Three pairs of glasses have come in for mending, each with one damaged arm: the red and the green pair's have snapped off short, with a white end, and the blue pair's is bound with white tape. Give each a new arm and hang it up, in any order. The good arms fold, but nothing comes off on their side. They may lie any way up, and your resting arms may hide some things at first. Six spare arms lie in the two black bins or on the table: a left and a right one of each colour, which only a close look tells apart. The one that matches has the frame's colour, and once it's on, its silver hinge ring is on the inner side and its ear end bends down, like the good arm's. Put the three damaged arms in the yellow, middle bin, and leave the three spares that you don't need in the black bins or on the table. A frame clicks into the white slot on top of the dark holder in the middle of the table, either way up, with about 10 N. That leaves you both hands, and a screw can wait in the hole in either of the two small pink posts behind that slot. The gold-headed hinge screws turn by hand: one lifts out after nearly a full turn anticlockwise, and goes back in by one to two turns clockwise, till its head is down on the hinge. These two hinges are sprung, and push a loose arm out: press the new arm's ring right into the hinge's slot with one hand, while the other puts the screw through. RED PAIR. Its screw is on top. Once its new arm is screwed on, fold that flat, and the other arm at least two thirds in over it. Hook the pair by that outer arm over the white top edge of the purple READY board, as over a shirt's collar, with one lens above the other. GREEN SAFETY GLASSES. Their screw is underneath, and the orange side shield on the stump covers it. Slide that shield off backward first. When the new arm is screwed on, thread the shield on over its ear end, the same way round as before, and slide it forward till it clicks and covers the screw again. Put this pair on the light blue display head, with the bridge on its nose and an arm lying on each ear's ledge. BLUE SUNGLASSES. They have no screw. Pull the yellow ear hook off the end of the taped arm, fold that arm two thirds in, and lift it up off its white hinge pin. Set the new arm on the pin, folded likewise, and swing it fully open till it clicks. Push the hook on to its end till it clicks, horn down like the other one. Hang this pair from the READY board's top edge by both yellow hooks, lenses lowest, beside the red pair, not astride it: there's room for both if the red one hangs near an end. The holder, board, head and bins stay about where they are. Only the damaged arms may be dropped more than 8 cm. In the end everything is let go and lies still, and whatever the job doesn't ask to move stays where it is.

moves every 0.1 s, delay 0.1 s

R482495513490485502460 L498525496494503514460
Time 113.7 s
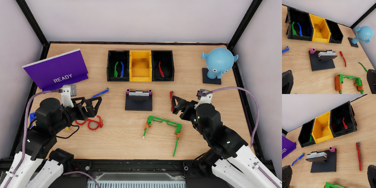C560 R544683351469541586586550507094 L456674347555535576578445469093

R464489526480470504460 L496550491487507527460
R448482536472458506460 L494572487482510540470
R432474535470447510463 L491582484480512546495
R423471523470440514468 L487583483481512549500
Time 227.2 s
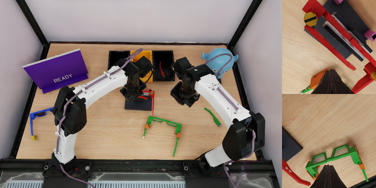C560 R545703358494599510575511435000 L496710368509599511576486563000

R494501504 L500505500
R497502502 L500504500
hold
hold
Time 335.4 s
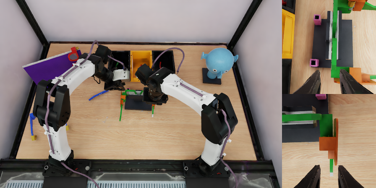C560 R517714363499599515600502493022 L483711381560580499497501400024

R504496498 L508494496497503495500
R503498498 L507495496497502496500
R502500499 L505497497498501497500
L503499496
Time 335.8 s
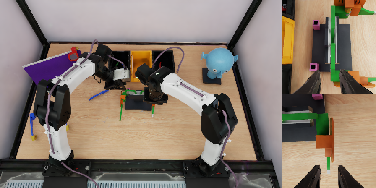C560 R518713362501599515600500492022 L485709381563577497495500400024

L501500497
L500501498
L499502499
L499502499
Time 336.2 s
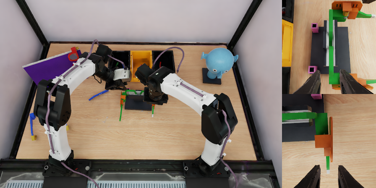C560 R518713362502599515600499492022 L486709380564576496494500400024

L499502499
L499502499
L499502499
L499502499
L499502500
L499502500
L499502500
L499502500
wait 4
R500506499501500501500 L504503501502500500500
R500512500502500502500 L509507501503499500500
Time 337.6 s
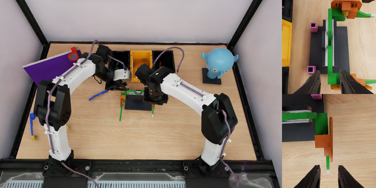C560 R518713362502599515600499492023 L486709380564576496494499400024

R500517500502499502500 L512510501504499500500
R498519503502499503500 L513510503504499500500
R495517506503499503500 L511507506505499500500
R495516507502499503500 L510507508504499500500
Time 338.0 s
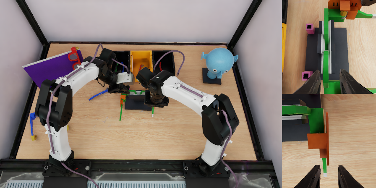C560 R519717361502599515600500492023 L489713378564577496494500400024

R495516507502499502500 L509509507503499500500
R496517507 L509512505
R497516505 L506512504
R498513504 L502511504
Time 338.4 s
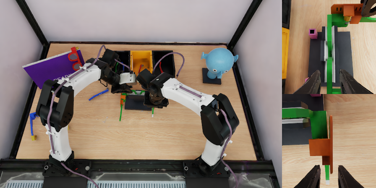C560 R518720362500598517600502492023 L492714379565576498494503400024

R498511503 L500507505
R499511503 L499506504
R500511502 L499506504
R500511502 L499506504
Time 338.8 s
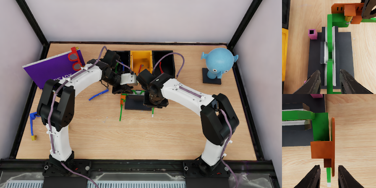C560 R518720362499598518600503492023 L493715379565576498494503400024

R500511501499499499478 L498505503500499502481
R500509500498500499478 L499503502500499501481
R500505500499500500489 L499500502500500501489
R500504500499500500490 L500499502
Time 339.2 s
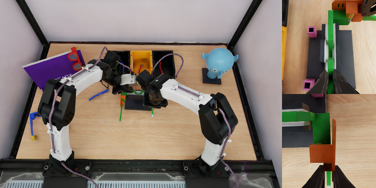C560 R517722363499598518600502493011 L493717380564577498495502400007

R500504499499500500490 L500499502
R500504499 L500499502
R500504500 L499499502
R500504499 L500499502
R500504499 L497504501500499502500
R500504500 L495508499499499503500
R500504499 L493512497497499505500
R500504499 L491516495496499506500
R500504499 L489521493495498508500
R500503500 L487525491494498509500
R500504500 L487525491494498509500
R500504499 L485528489493498510500
R500503500 L484531488492498511500
R500503500 L482533487491498512500
R500504500 L481536486491497513500
R500503499 L480538485490497514500
R500503500 L479541484490497515500
R500503500 L478542484489497515500
R500504500 L478541484489497515500
R500504499 L478541484489497515500
R500503500 L478541485490497515500
R500503500 L478541485490497515500
R500503500 L479541485490497515500
R500504500 L478541485490497515500
R500504499 L478541485490497515500
R500503499 L478541485490497515500
R501505490495499499490 L478541485490497515500
R502506480491498499490 L478541485490497515500
R504508470487498498490 L478540490492496515500
R507510462483498497490 L478539496495496514500
R508511458482498497490 L478538499496495514500
R508511453480497497490 L478537501497495514500
R509511451479497497490 L480537501497496514500
R509511449479497496490 L480537501497496514500
R509511448479497496490 L480537501497495514500
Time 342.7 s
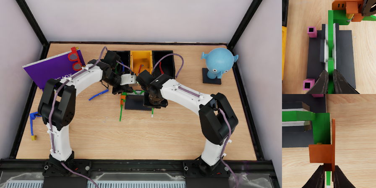C560 R517722363499598518600503493011 L493717380564577498494502400007

R509511446479497496490 L480537501497495514500
R509511447479498496490 L480537500497495514500
R509511447479498496490 L480538499496496514500
R508510450481498496490 L480538496495496514500
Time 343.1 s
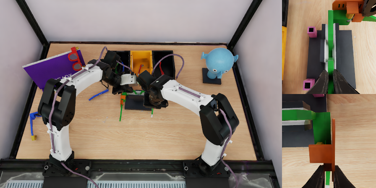C560 R517722362498598519600503493011 L493717380564577498494502400007

R507509453483498496490 L480539493494496515500
R506508456485498496490 L480540489492497515500
R505507458487498496490 L480541486491497515500
R505506460487498496490 L479541486490497515500
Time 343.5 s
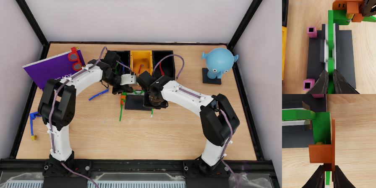C560 R517722362498598520600504492011 L493717380564577498494502400007

R504505462488498497490 L479541485490497515500
R503503465490498497490 L478541484489497515500
R503502468491498498490 L478541484489497515500
R503502468491498498490 L478542484489497515500
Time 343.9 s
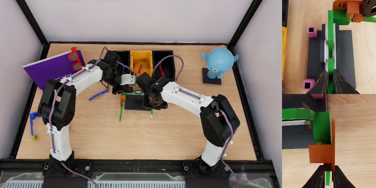C560 R517722362499597523600503491011 L493717380564577498494502400007

R503502468490498499490 L478541485489497515500
R503502468489497498490 L478541485490497515500
R503502468489497498490 L478541485490497515500
R503502468489497498490 L479541485490497515500
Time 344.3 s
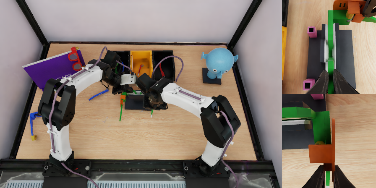C560 R517722362499597524600503491011 L493717380564577498494502400007

R503502468489498498490 L478541485489497515500
R503502468489498498490 L478541485490497515500
R503502468489497498490 L478541485490497515500
R502503462483499499490 L478540489491496515500
R501503456478500499490 L478539493493496514500
R503505451474500498490 L479538499496495514500
R505506447470498497490 L479536505498494514500
R507507448472498496490 L480535506499494514500
R507508444471498497490 L480534509500494514500
